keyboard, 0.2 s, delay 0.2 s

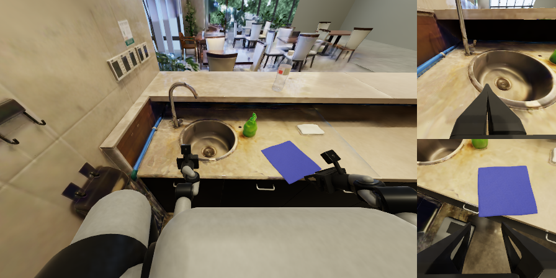R 440 509 276, -21 76 61, 94 0 33, 59. L -102 548 437, -4 23 97, 100 0 4, 0. Base. Camera 629, 0 72 70, 100 0 0

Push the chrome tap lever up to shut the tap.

R> x1 B 8 5 0.0
